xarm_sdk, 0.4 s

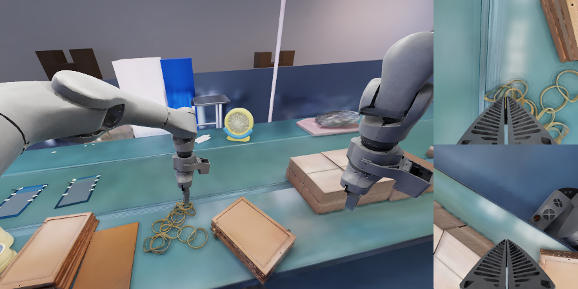R 237 -341 205, 14 -18 -97, -64 73 -22, 0. L 416 188 49, -4 11 -99, -96 -29 0, 2. Base. Camera -115 26 632, 87 3 -50, 1 -100 -4
right.set_servo_cartesian([237.3, -341.5, 205.2, -167.0, -0.7, -139.0])
right.set_gripper_position(0)
left.set_servo_cartesian([416.2, 188.3, 48.5, 179.9, 6.8, -73.0])
left.set_gripper_position(13)
base.move(0.0, 0.0, 0.0)

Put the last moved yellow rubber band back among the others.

right.set_servo_cartesian([237.6, -341.4, 205.0, -167.1, -0.6, -139.1])
left.set_servo_cartesian([412.3, 189.8, 41.0, 179.8, 6.9, -73.0])
left.set_gripper_position(0)
